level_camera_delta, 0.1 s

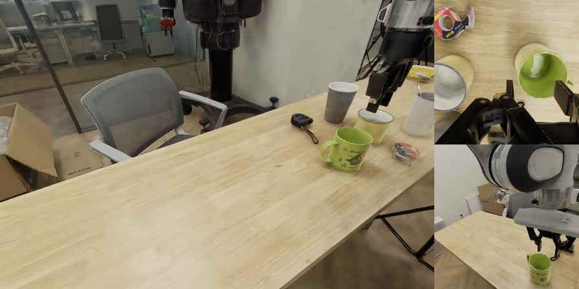R 381 236 478, 1 100 -1, -83 1 -56, 47. Camera 415, -2 58 82, 100 4 0

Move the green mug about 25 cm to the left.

R500522514500499502501
